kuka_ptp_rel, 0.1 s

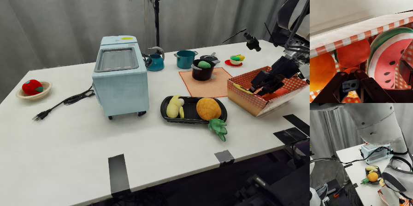R joints -33 23 5 -134 53 143 -67, 454 -154 59, 21 46 -86, 10 86 49, 58. Camera 147 393 434, 73 -28 -63, -39 -92 -4

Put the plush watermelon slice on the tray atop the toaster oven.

PTP_REL {A1 -0.02, A2 -0.03, A3 0.01, A4 -0.05, A5 0.00, A6 -0.01, A7 -0.01}
GRIP(58.4)
